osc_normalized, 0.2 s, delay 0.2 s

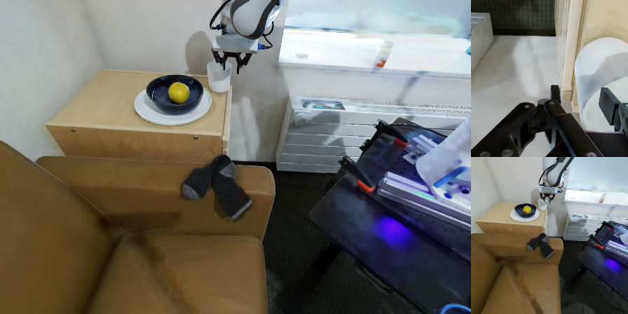R 710 53 41, 20 -18 -96, 72 70 2, 42. Camera 120 630 427, 47 -51 -72, -69 -72 6

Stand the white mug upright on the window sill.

[0.000, -0.003, -0.010, -0.001, 0.000, 0.004, 0.95]
